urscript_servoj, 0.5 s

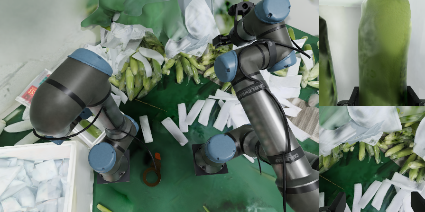R joints -73 -54 -111 -78 83 15, 376 -304 680, 49 1 -87, 2 -100 0, 88. L joints -33 -95 -148 -32 72 11, 344 379 240, 25 -23 -94, 69 -64 34, 63. Camera -195 13 1270, 46 -2 -89, -7 -100 -1
servoj([-1.2663, -0.9457, -1.9426, -1.3529, 1.4540, 0.2568]) # right
rq_move(0) # right
servoj([-0.5716, -1.6515, -2.5852, -0.5552, 1.2487, 0.1861]) # left
rq_move(71) # left

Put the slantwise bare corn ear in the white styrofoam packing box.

servoj([-0.5793, -1.9738, -2.6312, -0.1896, 1.2490, 0.1780]) # left
rq_move(186) # left
